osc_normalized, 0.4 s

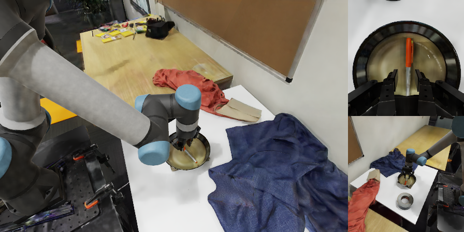R 530 -107 86, -2 14 -99, 100 9 -1, 30. Camera 308 -492 711, 31 63 -71, 84 -53 -10

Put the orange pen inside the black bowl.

[-0.002, 0.001, 0.121, -0.002, -0.004, 0.000, -0.65]
